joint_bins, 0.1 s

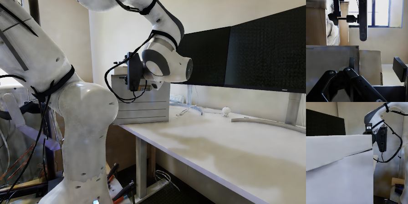R joints 12 -40 -17 -164 71 80 -34, 211 247 283, -32 95 0, 0 0 100, 64. Camera -53 -432 267, 54 82 -19, 84 -54 1

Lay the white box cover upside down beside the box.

129 127 131 127 131 130 128 186
